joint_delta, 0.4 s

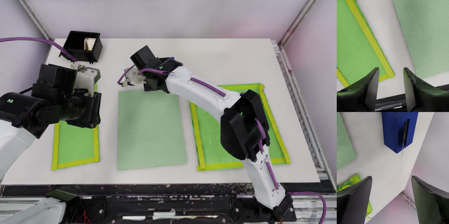R joints 43 134 117 -38 29 -61, 482 7 111, 69 2 -72, 72 10 69, 61. L joints -16 68 63 -54 -1 -1, 258 237 170, 50 -12 -86, -25 -97 0, 35. Camera 3 8 709, 45 -1 -89, -1 -100 1

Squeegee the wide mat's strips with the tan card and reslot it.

R485531546522475476501 L500500500500500500501
